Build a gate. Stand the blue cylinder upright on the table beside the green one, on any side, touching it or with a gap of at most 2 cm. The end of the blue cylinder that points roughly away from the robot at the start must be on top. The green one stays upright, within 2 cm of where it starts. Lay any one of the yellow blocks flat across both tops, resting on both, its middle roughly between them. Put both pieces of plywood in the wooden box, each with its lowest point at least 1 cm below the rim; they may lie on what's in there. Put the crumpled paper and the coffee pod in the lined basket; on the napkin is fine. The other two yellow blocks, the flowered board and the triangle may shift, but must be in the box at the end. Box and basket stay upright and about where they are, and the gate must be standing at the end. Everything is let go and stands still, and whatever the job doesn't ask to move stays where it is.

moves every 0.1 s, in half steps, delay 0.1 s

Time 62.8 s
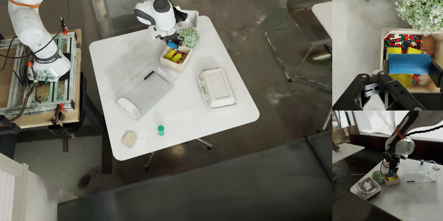C563 R494769491512596525591499459060e395635480

R402494525500482503490
R411504527498484499490
R416510531500484497490
R415518535500484497490
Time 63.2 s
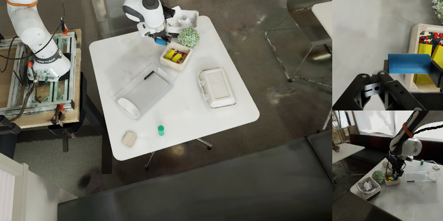C563 R479770495508596525594501466060e388629479

R417520539502484497490
R418522540502486497490
R422530538504486495490
R426538537504486495490
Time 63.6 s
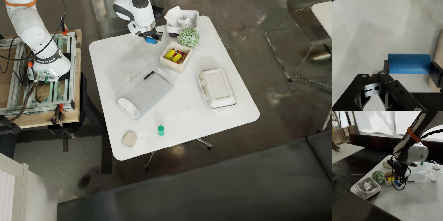C563 R466774501506597525596501473060e384627480

R430544535502486497490
R446554527502488497490
R464558520502490497490
R480558513502492497490
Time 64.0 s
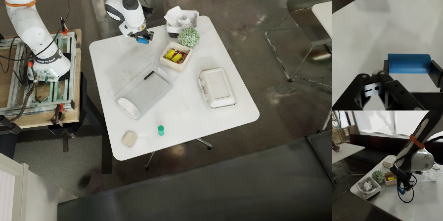C563 R455780506505596526598501479060e384627482

R495560506
R504556501
R513550500
R520542503
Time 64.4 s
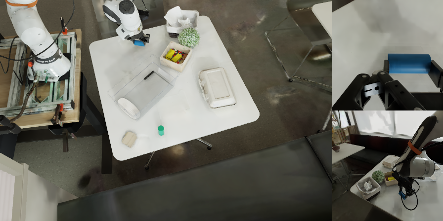C563 R450787506504596526598501481060e387630483

R524538506
R525532507
R524528508
R524526508
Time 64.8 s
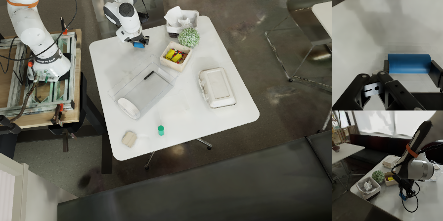C563 R450790507504596526598501481060e389631484

R521522512
R517520513
R517518513
R518516509
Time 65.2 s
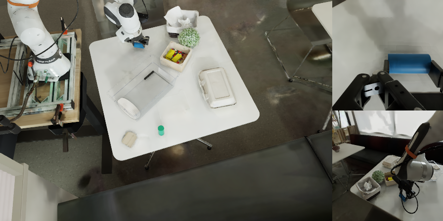C563 R450791508504596526598501482060e390632485

R521514506
R522514504
R522514504
R522514504
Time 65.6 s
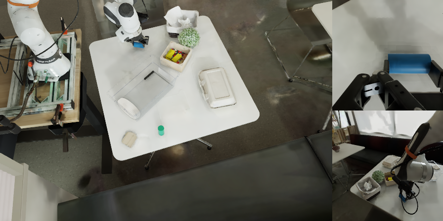C563 R450791508504596526598501481060e390633485

R520514503
R514512501
R510508500
R504504501
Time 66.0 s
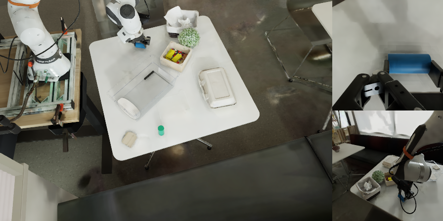C563 R452793508505596527598500481060e392634486

hold
R497496500
R496494502
R496494502
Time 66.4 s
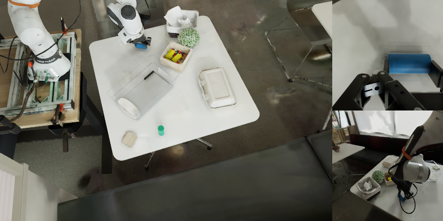C563 R453793509505596527598500481060e392635486

R496494502
R497494500
R496494499
R496494499
R496494499
R496494499500500500528
R496496499500500500528
R494498498500500500528
R494498498500500500520
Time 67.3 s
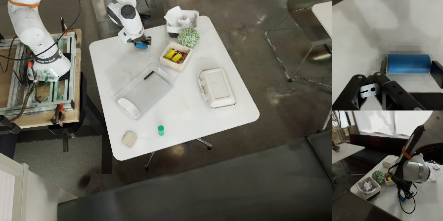C563 R453793509505596527598500481077e392634486

R496500499500500500511
hold
hold
hold
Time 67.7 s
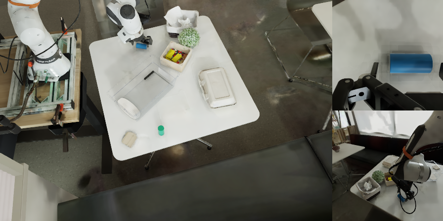C563 R452792509505596527598500481087e392634486

hold
hold
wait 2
R499486502498492499500
R496470505498486496500
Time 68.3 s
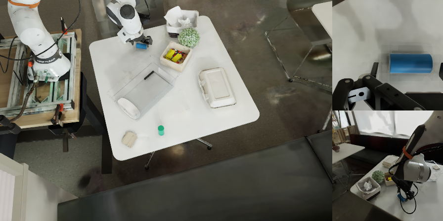C563 R452792509505596527598500482087e391634485

R496466505498482496500
R494466505500478497500
R489474504499470502500
R484482505501462506500
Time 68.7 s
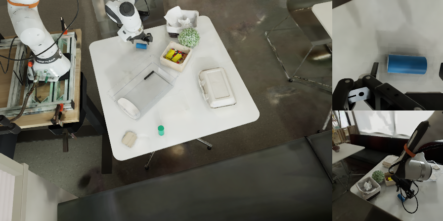C563 R453788510506596527599496490087e389632484

R479488504500454510500
R479490501501448511500
R483490499503446512494
R488490499503444512494
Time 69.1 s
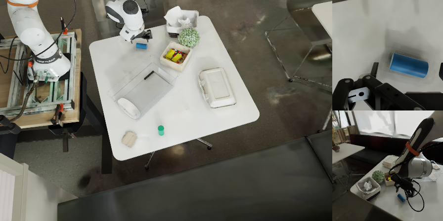C563 R450787510497596528599499514086e388630483

R497490498503444512493
R502492497502442514500
R505496494502442514500
R507500491500442513500
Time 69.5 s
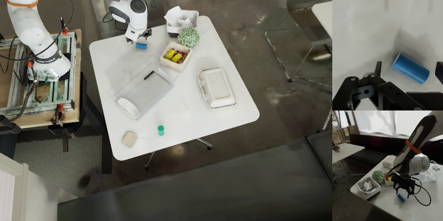C563 R450784511485595527591502541079e388630482

R510506487502444514495
R511512486502444517495
R511514486507448523493
R512516484510448526500
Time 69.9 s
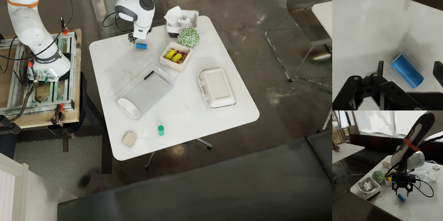C563 R450783511474593525577504564073e391632481

R515518481514450528494
R516518482514450528500
R516520482512450530485
R517520485512450530489
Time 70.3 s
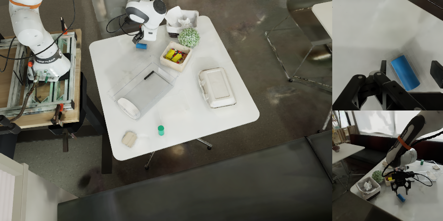C563 R450782510458587526559504581065e397637481

R515520487512450530491
R517520485512450530500
R516522482511454529500
R515522481509458525500
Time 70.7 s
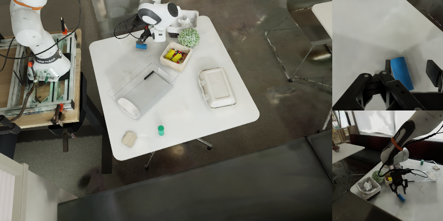C563 R451782511443579523538501592056e405645481

R513520480506466522500
R512518479503472520500
R512516479499478514500
R513514477496482512500
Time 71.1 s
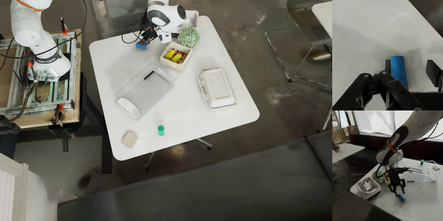C563 R453783511435574519525497597056e410651481

R510512477494486511500
R508510476493488509500
R508510476493490509500
R511512476491492508500
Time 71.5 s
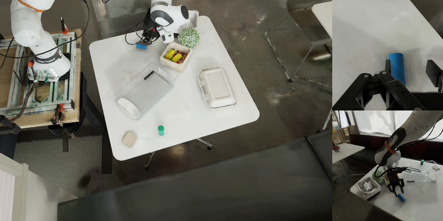C563 R454783512433572518521496598056e411654481

R508512476491494508500
R507512475489494507500
R502512474489496507500
R501510476489496507500
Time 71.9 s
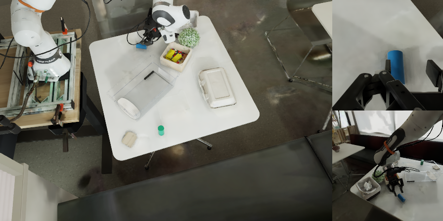C563 R455784512433572518521495598056e412656481

R500510474489496507500
R498510476489496507500
R500510480491496505500
R501508488492500504500
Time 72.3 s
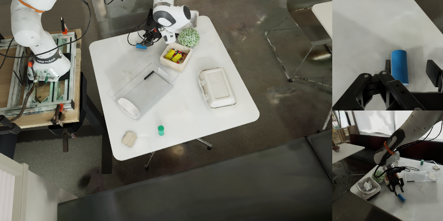C563 R455784510431571515519497598056e413657481

R502504494
hold
hold
hold
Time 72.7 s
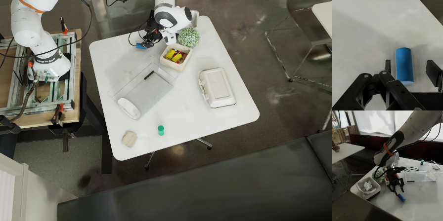C563 R455785508430571513519501598056e414658481

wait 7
R496512502
R496524502
R496528502
R496534502
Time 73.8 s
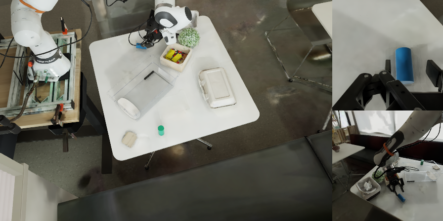C563 R455786508430570513519501598056e414659481

R500538503
R502540504
R506540505
R509540507
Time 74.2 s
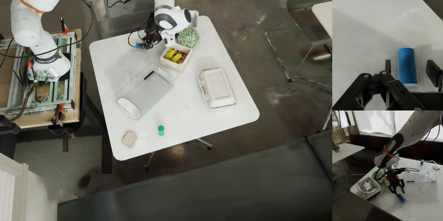C563 R454788508429569513519502598056e415660481

R511536506
R512532507
R511528509504500495500
R509524507504500495500
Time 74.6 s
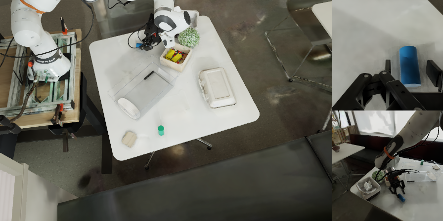C563 R453791508429569512519502598056e415661481

R511522509504500495500
R511520509504500495500
R511520509504500495500
R511520509504500495500
R511520509504500495500
R509518507
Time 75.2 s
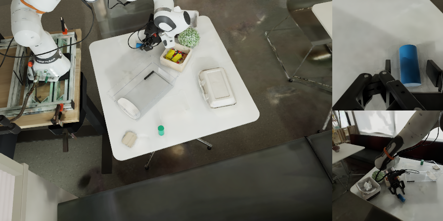C563 R453792508430570513520502598056e415662482

R506512505
R505506504
R503500502
R502498504
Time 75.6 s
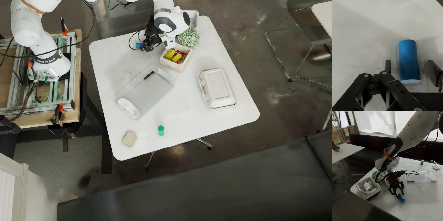C563 R454794508430571513519501598056e416663482

R500496503
hold
hold
hold
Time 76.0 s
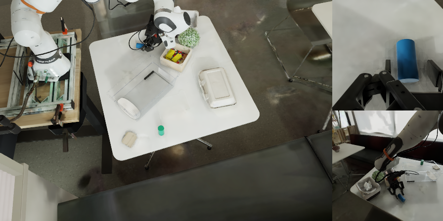C563 R454794509431571513519500598056e416663482

hold
R498498499500500500460
R498498499500500500460
R498498499500500500460
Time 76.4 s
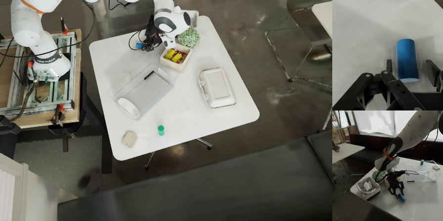C563 R455794509431571514519500598042e416663482

R498498499500500500460
R498498499500500500468
R498498499500500500471
R498498499500500500471
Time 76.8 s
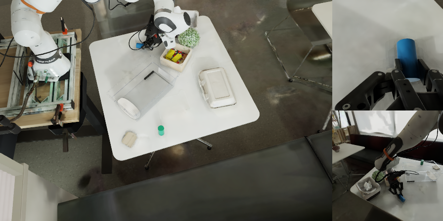C563 R455793509431571514519500598029e416662481

R498498499500500500471
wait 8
R496478499
R493456499
R494426498501498496490
R495400496505496491490
R499372479508494483490
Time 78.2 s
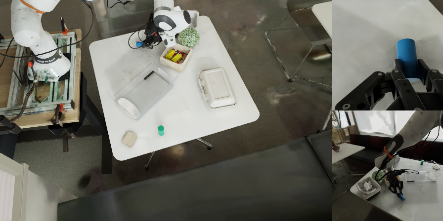C563 R455787509432572515519498598029e413657480

R498352460510492477490
R493352427512490471490
R489360403513490467490
R485384375513488464490
